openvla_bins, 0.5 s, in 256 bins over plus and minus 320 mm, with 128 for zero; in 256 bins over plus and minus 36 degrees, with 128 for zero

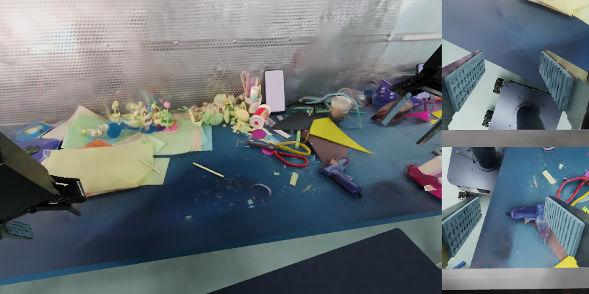R 368 -34 427, -42 79 44, -43 -60 67, 65. L -266 114 330, -21 48 85, 82 -39 42, 57. Base. Head -16 42. Camera 466, 0 -74 -67

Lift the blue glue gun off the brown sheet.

128 128 128 128 128 128 202 128 128 128 128 128 128 179 137 131 129 128 128
